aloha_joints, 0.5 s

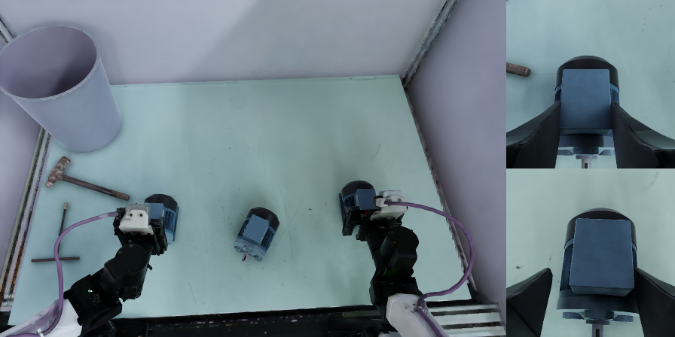R joints -2 60 7 36 -7 -1, 308 -292 94, 96 10 -27, 11 -99 0, 76. L joints -47 41 11 7 -46 -15, 245 213 122, 96 1 -26, 1 -100 -1, 44. Camera -41 -21 926, 47 0 -88, 4 -100 2
[-0.813, 0.715, 0.199, 0.128, -0.795, -0.260, 0.49, -0.028, 1.044, 0.128, 0.631, -0.126, -0.025, 0.84]

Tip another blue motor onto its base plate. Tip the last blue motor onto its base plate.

[-0.832, 0.749, 0.186, 0.134, -0.916, -0.327, 0.84, -0.029, 0.844, 0.145, 0.675, -0.155, -0.014, 0.84]
